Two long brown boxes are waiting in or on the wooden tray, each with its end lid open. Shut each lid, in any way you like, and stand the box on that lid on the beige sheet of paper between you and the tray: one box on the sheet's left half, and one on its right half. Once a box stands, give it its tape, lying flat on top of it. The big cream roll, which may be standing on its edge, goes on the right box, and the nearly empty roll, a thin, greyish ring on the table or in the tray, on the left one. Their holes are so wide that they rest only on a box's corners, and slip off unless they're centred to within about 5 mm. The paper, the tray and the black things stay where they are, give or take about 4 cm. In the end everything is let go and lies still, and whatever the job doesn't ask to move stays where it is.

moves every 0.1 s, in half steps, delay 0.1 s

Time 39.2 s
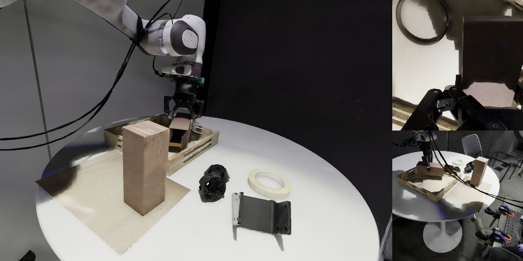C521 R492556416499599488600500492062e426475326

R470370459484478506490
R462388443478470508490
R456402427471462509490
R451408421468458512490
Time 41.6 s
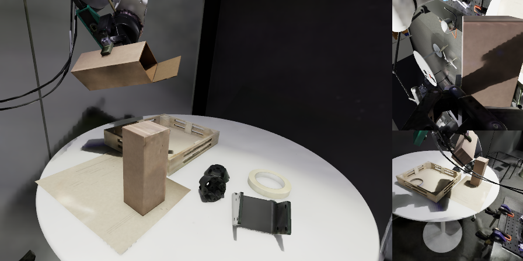C521 R452510369511556418533576556062e407458320

R488506465465464517490
R487504466465464517490
R488504468465464517490
R490506469466464519490
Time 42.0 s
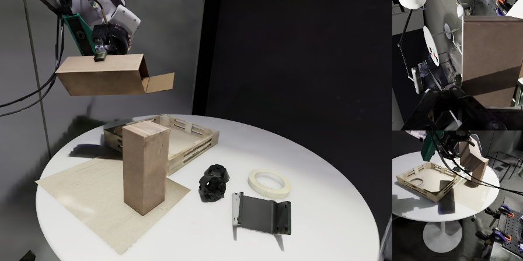C521 R448514364521542412513588545062e404457320

R492506472467462517490
R493508474467462517490e473480484
R496510477469460519490e473478481
R495510478470460518490
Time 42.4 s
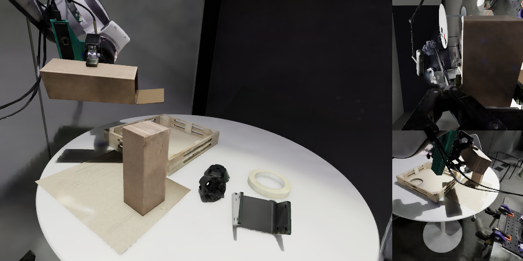C521 R444517359532530410494595529062e401456318

R496510480470460518490
R497510481472460519490
R498510483472460519490
R497510484472458519490
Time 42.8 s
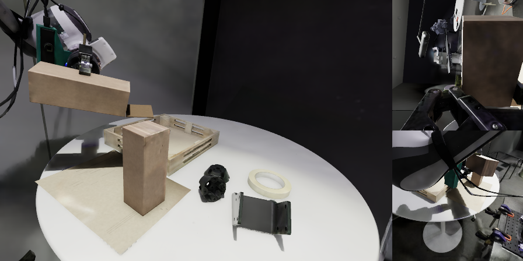C521 R441521355545519413477597510062e397453316

R495508485472458519490
R495508488473458521490
R495508488473458521490
R495508491473458521490
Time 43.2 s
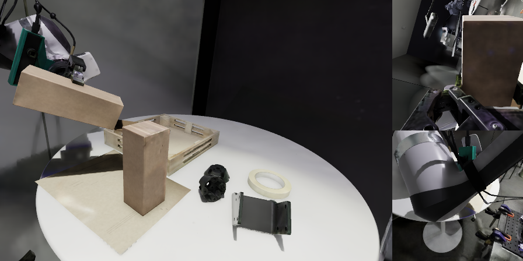C521 R438525350558512420464593488062e394450313

R496508493474458519490
R495508494474458519490
R496512498476458521490
R496514501477460520490
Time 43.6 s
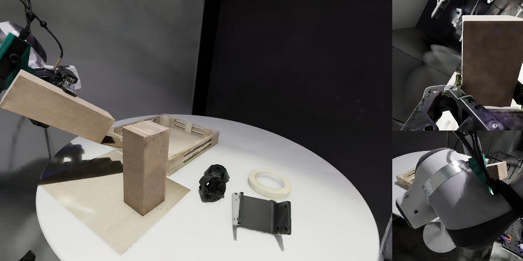C521 R435530346571508430457583466062e392447308

R499520508482464516490
R502520514488470513490
R505516522494476508490
R508514528498482504490
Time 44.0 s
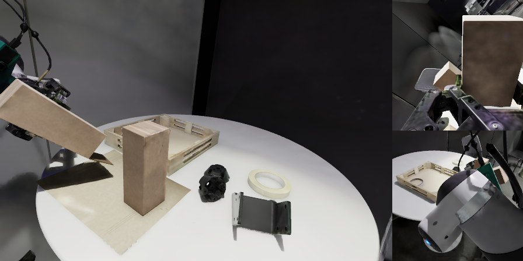C521 R433535342580508440455573449062e390444305

R507510533501486502490
R507508536503488500490
R506506537503490500490
R504506539503490500490
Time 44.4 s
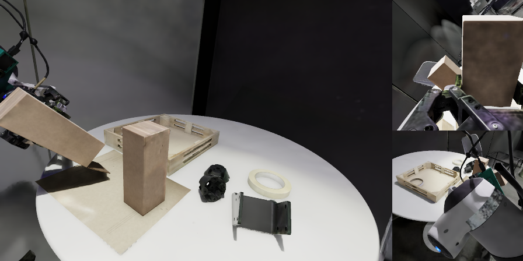C521 R434539341582508444455570445062e390444304

R504508541503490500490
R504508541504490499490
R504504541506492498490
R504500541506494498490
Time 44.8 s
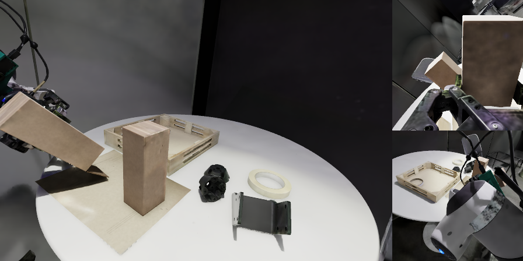C521 R434541341583509445455569443062e390444304

R504498541506494498490
R504496541505494496490
R504496541506494495490
R504494541506494495490
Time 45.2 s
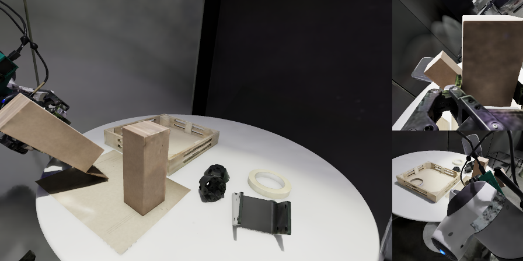C521 R434541341584509446455568442062e390444304

R501496538506496498490
R499498530
R500500518
R501500507
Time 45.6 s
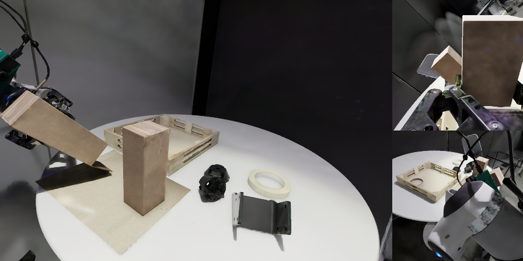C521 R434541345585510449458570443062e390445305

hold
R502498496
R500496494
R499496496
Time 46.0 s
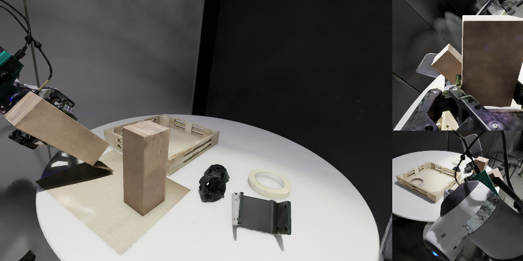C521 R434541346585510448457570443062e390445306

R499496496
R499496496
R500498497
hold
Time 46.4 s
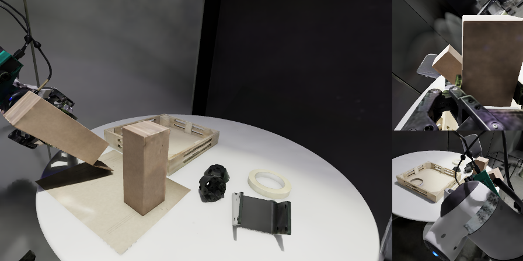C521 R434541346585509448457570443062e390445306

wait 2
R504510502495500504490
R507520508488500508490
R514516517477500517490
R522512529467500526490
R525504539461500531490
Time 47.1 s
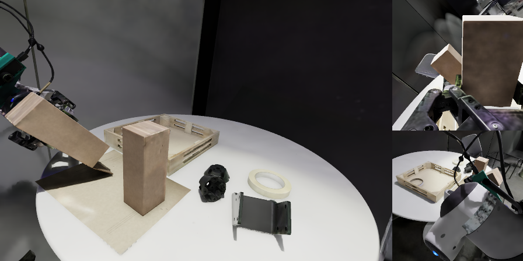C521 R435542346585509447455566439062e391446307

R528500545459500535490
R528500545458500537490
R526502546455500536490
R526506546455500536490
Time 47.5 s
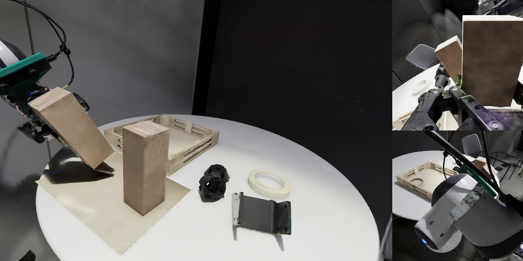C521 R439541351583511445447546429062e393447309

R525510544455500536490
R525512544455500533490
R525514544455500533490
R519520534461500528490
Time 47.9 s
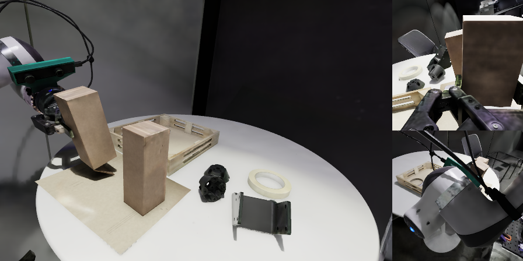C521 R443542356581513443441521422062e395449312

R512526526470500523490
R505532515479500515490
R498532507487500509490
R495528504491500505490
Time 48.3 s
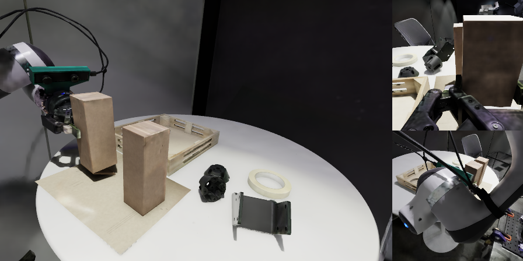C521 R445545358580513441440505420062e396452316

R494526502494500505490
R493524504
R491522502
R491522502
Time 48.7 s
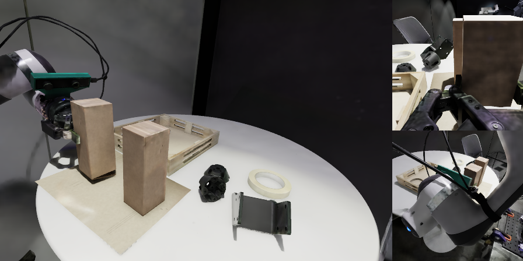C521 R445548358579512440440502420062e397454317

R493522504
R493524504
R493520504
R494518505
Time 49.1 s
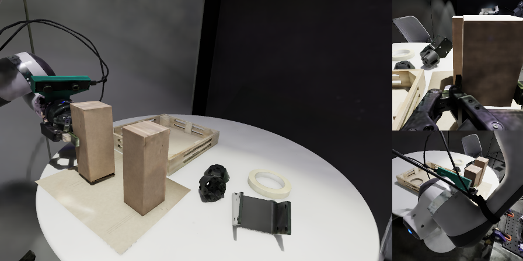C521 R444549357580511440440501420062e397455318

R492514507
R492514507
R492512507
R494512505
R494512505
R494510502
